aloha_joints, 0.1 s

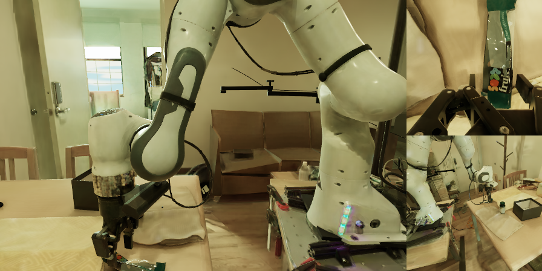R joints 3 35 11 -124 -16 157 36, 530 151 35, 0 0 -100, 14 99 0, 59. Camera 255 613 447, 16 -96 -23, -99 -16 0
[0.057, 0.603, 0.193, -2.161, -0.271, 2.742, 0.628, 0.67]

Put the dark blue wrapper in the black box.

[0.079, 0.678, 0.170, -2.119, -0.284, 2.778, 0.640, 0.67]
